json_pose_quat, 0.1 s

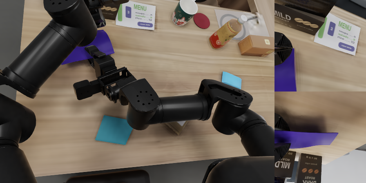R 536 138 39, 79 36 -51, 46 21 86, 23. L 630 101 94, 32 -39 -87, -94 -22 -25, 0. Camera 151 201 724, 31 -30 -90, -9 -95 29
{"right": {"position": [0.536, 0.138, 0.039], "rotation": [0.269, 0.471, 0.729, 0.417], "gripper": 0.023}, "left": {"position": [0.630, 0.101, 0.094], "rotation": [0.047, 0.739, -0.622, 0.254], "gripper": 0.000}}

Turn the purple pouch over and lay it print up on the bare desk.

{"right": {"position": [0.537, 0.139, 0.066], "rotation": [0.270, 0.470, 0.728, 0.420], "gripper": 0.000}, "left": {"position": [0.621, 0.111, 0.135], "rotation": [0.045, 0.738, -0.622, 0.257]}}
